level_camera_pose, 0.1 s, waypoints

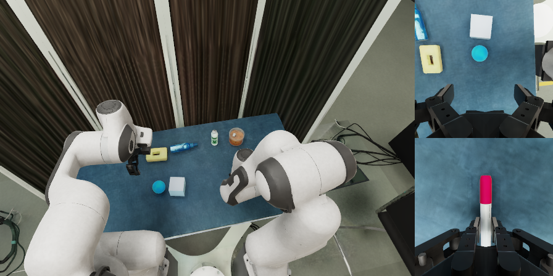R 140 1111 445, 1 100 -1, 58 -1 -82, 15. L -276 842 448, 1 100 -2, 5 -2 -100, 85. Camera 1143, -1 83 56, 100 1 0
R535778361501600499558499418015 L431711362501600498505498400085

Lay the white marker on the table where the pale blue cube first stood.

R534779362500600500557500418000
